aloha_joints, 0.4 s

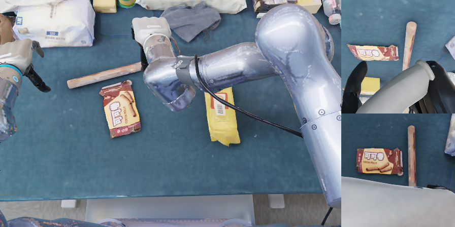R joints 102 -94 20 -79 29 59 -45, 463 92 150, -16 48 -86, 95 32 0, 90, tips -34 81 129, -50 157 131, -43 84 83, -61 79 77, -73 80 61. L joints -61 -60 8 -119 9 72 17, 402 321 147, 16 -47 -87, 95 32 0, 91, tips 20 78 135, 31 157 141, 29 76 82, 46 81 73, 59 83 56. Camera 0 4 849, 40 1 -92, 2 -100 0
[-1.073, -1.048, 0.139, -2.078, 0.162, 1.255, 0.304, 0.92, 0.020, 0.078, 0.135, 0.031, 0.157, 0.141, 0.029, 0.076, 0.082, 0.046, 0.081, 0.073, 0.059, 0.083, 0.056, 1.784, -1.634, 0.356, -1.380, 0.513, 1.031, -0.787, 0.93, -0.034, 0.081, 0.129, -0.050, 0.157, 0.131, -0.043, 0.084, 0.083, -0.061, 0.079, 0.077, -0.073, 0.080, 0.061]

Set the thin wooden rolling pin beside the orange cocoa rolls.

done
